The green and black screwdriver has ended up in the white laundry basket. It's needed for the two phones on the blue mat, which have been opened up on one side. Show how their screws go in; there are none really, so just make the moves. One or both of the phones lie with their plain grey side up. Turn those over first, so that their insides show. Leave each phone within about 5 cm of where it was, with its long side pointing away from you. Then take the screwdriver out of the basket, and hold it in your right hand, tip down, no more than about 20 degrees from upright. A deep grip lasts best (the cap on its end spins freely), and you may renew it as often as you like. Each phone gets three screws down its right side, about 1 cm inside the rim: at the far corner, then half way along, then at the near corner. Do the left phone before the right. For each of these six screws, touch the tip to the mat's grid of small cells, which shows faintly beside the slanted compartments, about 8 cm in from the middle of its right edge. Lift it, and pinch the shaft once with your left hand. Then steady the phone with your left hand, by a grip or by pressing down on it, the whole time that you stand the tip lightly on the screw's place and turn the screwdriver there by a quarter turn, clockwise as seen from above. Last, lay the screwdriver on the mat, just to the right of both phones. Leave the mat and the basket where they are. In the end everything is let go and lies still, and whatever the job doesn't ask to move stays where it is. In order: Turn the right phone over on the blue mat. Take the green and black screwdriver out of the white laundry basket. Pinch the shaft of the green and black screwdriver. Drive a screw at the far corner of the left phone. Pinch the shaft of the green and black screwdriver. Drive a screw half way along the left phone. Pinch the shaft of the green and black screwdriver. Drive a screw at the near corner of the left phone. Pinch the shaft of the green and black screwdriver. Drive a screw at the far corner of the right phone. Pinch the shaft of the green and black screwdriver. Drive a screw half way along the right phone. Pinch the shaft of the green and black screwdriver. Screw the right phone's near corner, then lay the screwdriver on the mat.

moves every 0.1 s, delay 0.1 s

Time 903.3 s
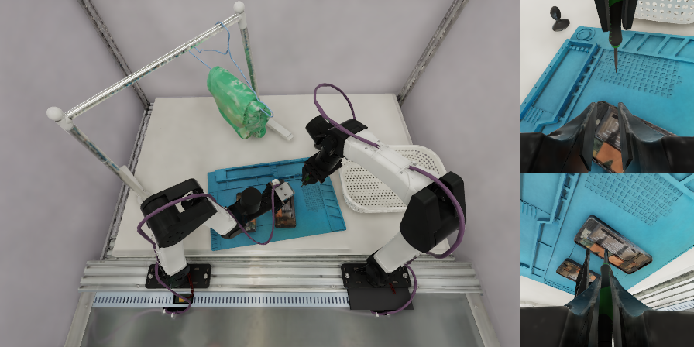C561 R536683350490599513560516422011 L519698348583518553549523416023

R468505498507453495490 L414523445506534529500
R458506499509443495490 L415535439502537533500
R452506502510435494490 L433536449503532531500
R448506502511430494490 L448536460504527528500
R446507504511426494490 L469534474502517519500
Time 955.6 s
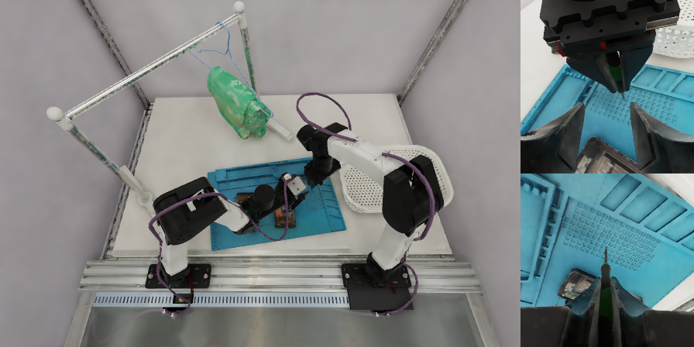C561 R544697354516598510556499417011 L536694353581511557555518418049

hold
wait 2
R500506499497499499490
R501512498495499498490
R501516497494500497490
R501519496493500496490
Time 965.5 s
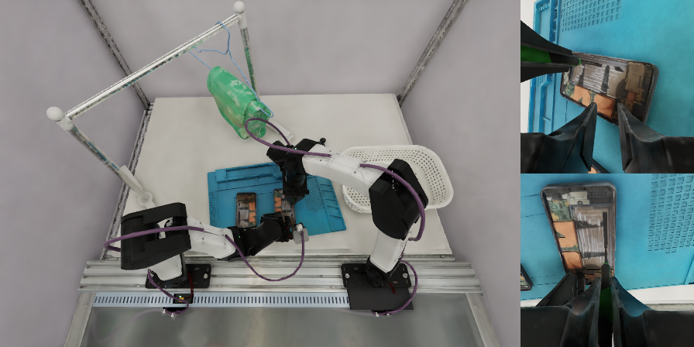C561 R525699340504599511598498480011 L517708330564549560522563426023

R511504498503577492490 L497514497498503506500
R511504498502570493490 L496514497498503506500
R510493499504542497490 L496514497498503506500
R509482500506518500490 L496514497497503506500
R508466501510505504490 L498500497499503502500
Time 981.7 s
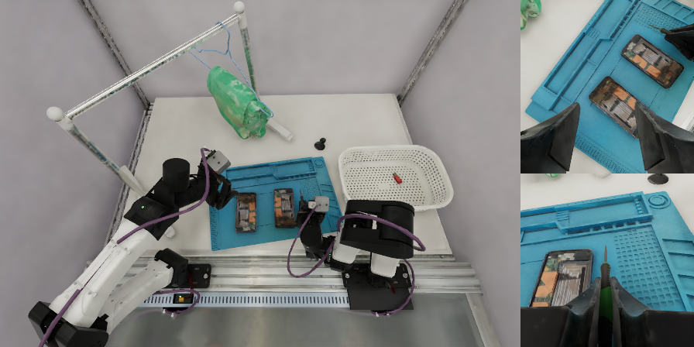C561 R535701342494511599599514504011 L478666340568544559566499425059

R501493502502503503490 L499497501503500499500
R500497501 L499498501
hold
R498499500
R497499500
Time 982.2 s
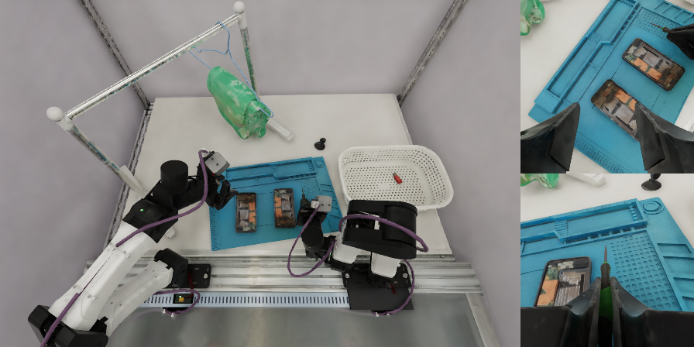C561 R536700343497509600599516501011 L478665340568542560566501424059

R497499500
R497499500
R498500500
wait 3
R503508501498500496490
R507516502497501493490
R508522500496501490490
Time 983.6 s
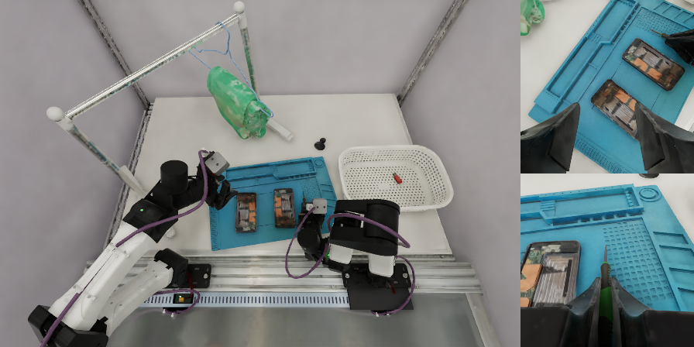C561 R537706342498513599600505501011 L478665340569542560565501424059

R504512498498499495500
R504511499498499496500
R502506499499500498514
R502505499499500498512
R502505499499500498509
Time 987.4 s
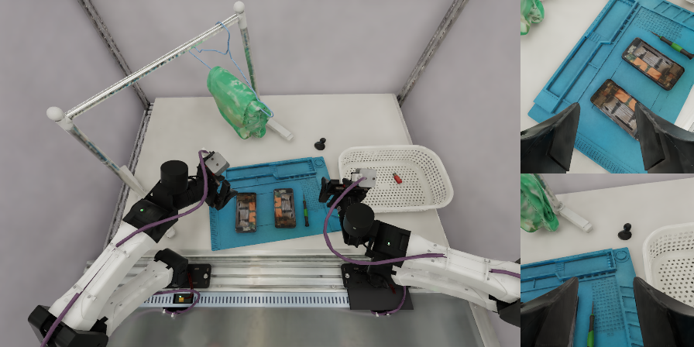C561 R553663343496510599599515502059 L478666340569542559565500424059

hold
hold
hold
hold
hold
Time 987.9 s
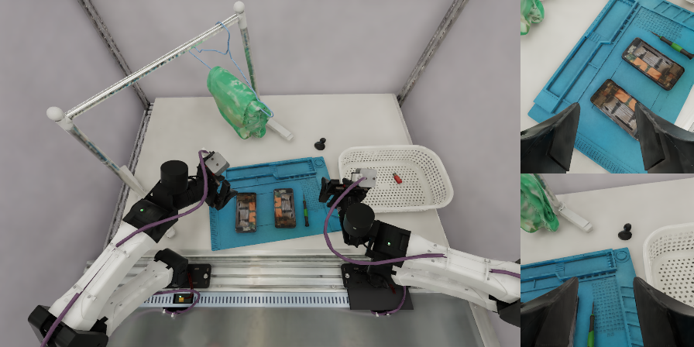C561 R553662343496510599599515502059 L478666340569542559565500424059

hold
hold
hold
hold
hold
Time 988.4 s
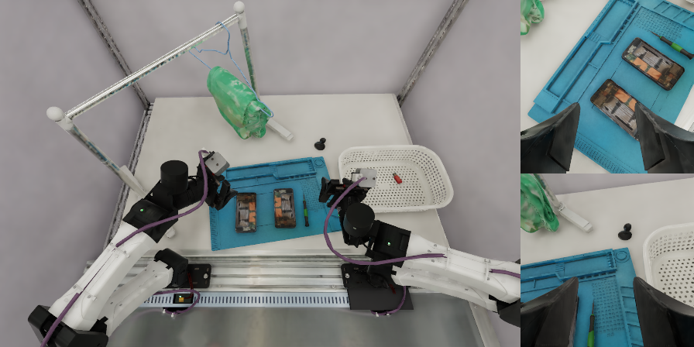C561 R553662343496510599599515502059 L478666340569542559565500424059

done
